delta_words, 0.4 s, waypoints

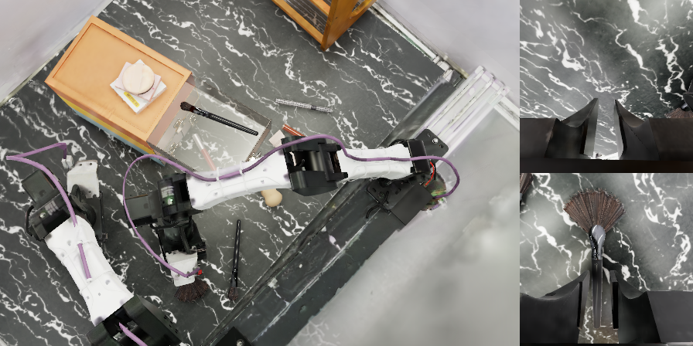R -166 1230 79, 3 76 -65, -95 -18 -25, 27. L -336 1174 118, -1 99 15, 100 0 9, 20. Camera 1264, 0 98 20, 100 0 0

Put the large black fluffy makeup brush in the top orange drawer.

R right 4 down 22 away 1 tipaway 1 tipright 2 close 1 L close 1
